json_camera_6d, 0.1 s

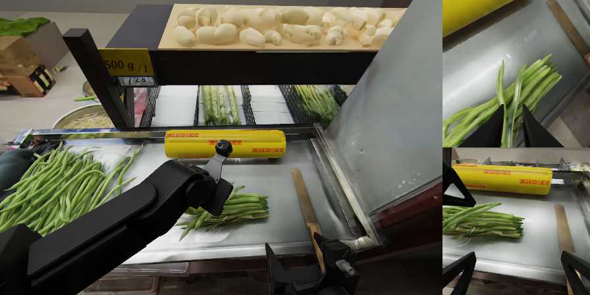R 138 185 362, -19 -39 90, 98 -14 14, 99. L 2 110 453, 41 31 86, 80 34 -50, 22. Camera 523, 3 -61 -79
{"right": {"position": [0.138, 0.185, 0.362], "rotation": [-0.067, -0.911, -0.408, 0.980, -0.136, 0.143], "gripper": 0.099}, "left": {"position": [0.002, 0.110, 0.453], "rotation": [0.445, -0.889, 0.108, 0.795, 0.336, -0.505], "gripper": 0.022}}

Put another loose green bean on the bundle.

{"right": {"position": [0.138, 0.185, 0.362], "rotation": [-0.067, -0.911, -0.407, 0.980, -0.136, 0.143], "gripper": 0.100}, "left": {"position": [-0.024, 0.097, 0.438], "rotation": [0.446, -0.890, 0.094, 0.796, 0.347, -0.496], "gripper": 0.022}}
